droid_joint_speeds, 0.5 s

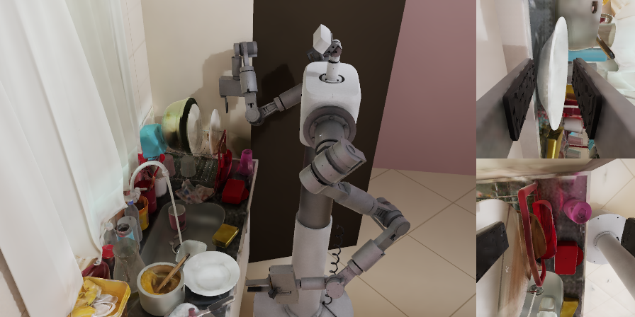R joints 151 -104 -55 -109 -70 140 19, 401 -430 342, -1 0 -100, -100 2 1, 94. L joints -40 -110 71 -101 -136 39 57, 234 397 51, 98 1 -21, 21 0 98, 28. Camera 116 1552 1426, 12 -82 -56, -99 -14 0

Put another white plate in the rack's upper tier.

[0.00, 0.00, 0.00, 0.00, 0.00, 0.00, 0.00, 0.00, 0.09, 0.15, 0.30, -0.26, 0.21, -0.46, -0.20, 0.69]
